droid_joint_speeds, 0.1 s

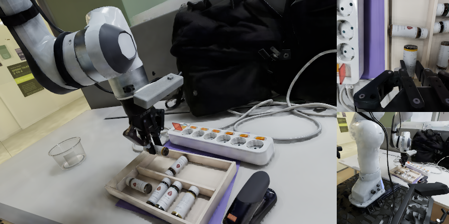R joints -24 29 18 -138 -26 164 -59, 475 -13 73, 0 0 -100, -97 23 0, 23. Camera 94 -331 351, 79 50 -37, 41 -86 -30

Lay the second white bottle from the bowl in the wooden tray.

[0.00, 0.04, -0.02, 0.02, -0.04, 0.02, 0.03, 1.00]
